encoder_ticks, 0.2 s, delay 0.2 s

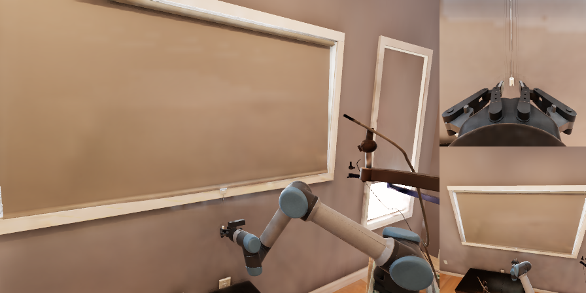R joints -172 -23 86 -228 -124 9, 786 105 49, 87 -45 -21, -46 -89 0, 37. Camera 71 1122 698, 59 -79 -13, -80 -60 1
92,1785,3025,-546,632,2148,37

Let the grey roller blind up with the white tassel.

76,1800,2988,-526,647,2143,0
